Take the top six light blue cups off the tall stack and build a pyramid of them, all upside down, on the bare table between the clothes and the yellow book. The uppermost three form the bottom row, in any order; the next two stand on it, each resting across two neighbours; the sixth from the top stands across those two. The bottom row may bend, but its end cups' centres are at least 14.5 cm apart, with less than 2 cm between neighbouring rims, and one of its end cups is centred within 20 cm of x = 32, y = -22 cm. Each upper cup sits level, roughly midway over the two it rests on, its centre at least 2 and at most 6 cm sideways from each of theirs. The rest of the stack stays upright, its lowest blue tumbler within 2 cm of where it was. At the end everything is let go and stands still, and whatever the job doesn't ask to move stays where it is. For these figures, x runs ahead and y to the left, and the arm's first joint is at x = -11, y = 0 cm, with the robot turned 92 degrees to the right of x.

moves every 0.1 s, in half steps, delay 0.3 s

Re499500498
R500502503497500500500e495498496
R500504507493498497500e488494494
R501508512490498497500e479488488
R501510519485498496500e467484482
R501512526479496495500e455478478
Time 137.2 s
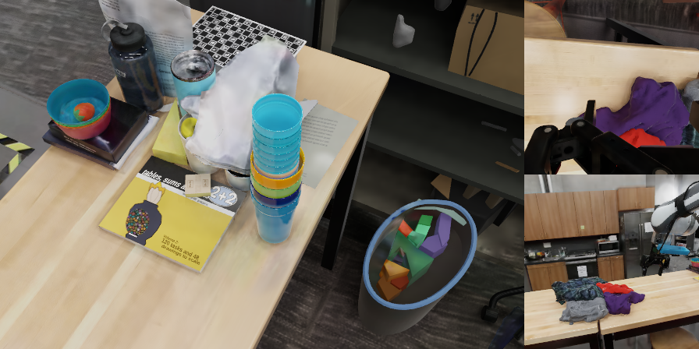C555 R441666206482597485466480408088e569584192

R499512530475496493500e442472478
R495510533470494497500e430468479
R490506537467494499500e420464484
R483502542462494502500e410462488
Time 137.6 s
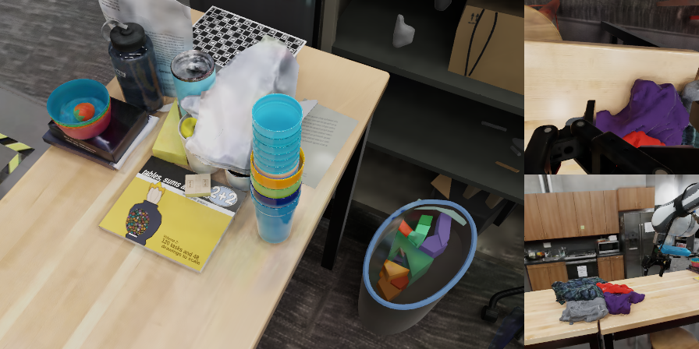C555 R442668208484596479467474409088e566583190

R478498548460494506500e403462496
R472492554458494513500e396462503
R468488562456496521500e393464513
R464484573457498529500e391466524
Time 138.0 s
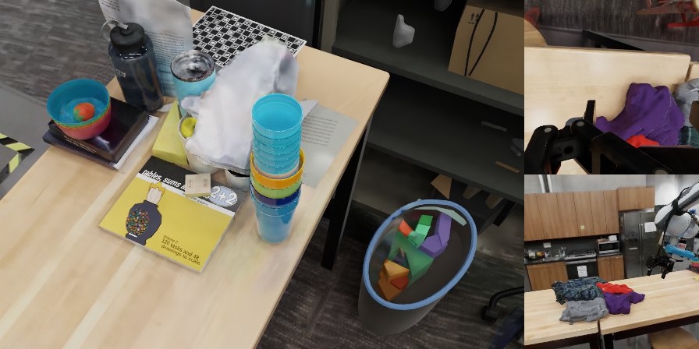C555 R441670214482591462469458415088e555579187

R459478584458500538500e392470535
R457472598461502545500e393472547
R456466613465506554500e397476559
R458462631471510563500e403480570
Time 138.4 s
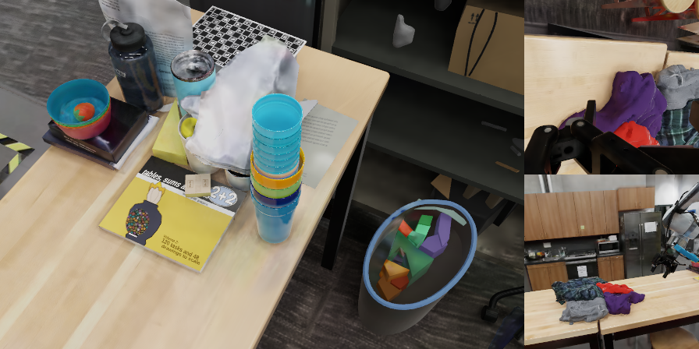C555 R438669224470578445476438425088e543575188

R462458650477516568500e411486581
R473454667485520572500e420490592
R484450684494526578500e434496599
R499448700503530579500e447500607
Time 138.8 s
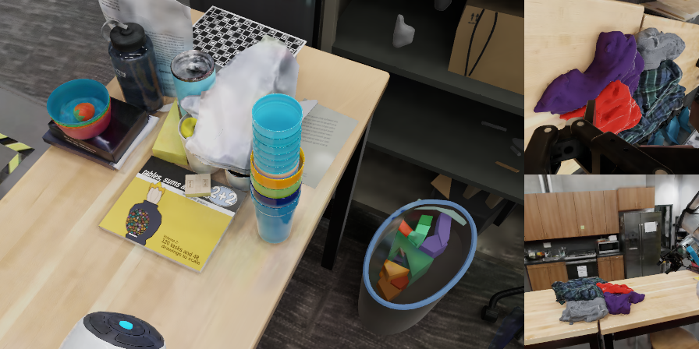C555 R433664242445558440492424435088e531572195

R518446714511536581500e460506612
R539446723520542579500e472510616
R561448729530546577500e485516617
R587450731538552574500e497520613
